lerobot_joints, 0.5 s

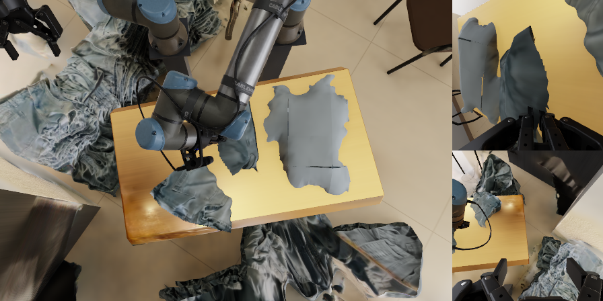R joints -114 -61 -100 -84 100 -22, 301 -456 1041, 48 -2 -88, -1 -100 2, 88. L joints -121 -115 -84 -95 117 -43, 464 -60 727, -6 57 -82, 8 -82 -57, 10. Camera 666 -75 1666, -17 2 -98, 11 99 0
{"right_j1.pos": -113.8, "right_j2.pos": -60.9, "right_j3.pos": -99.5, "right_j4.pos": -84.4, "right_j5.pos": 100.3, "right_j6.pos": -21.6, "right_grip.pos": 100, "left_j1.pos": -120.9, "left_j2.pos": -115.4, "left_j3.pos": -84.0, "left_j4.pos": -95.0, "left_j5.pos": 116.9, "left_j6.pos": -42.8, "left_grip.pos": 12}

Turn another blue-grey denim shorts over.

{"right_j1.pos": -113.8, "right_j2.pos": -60.9, "right_j3.pos": -99.5, "right_j4.pos": -84.4, "right_j5.pos": 100.3, "right_j6.pos": -21.6, "right_grip.pos": 100, "left_j1.pos": -123.5, "left_j2.pos": -119.4, "left_j3.pos": -79.9, "left_j4.pos": -98.9, "left_j5.pos": 118.9, "left_j6.pos": -45.9, "left_grip.pos": 0}
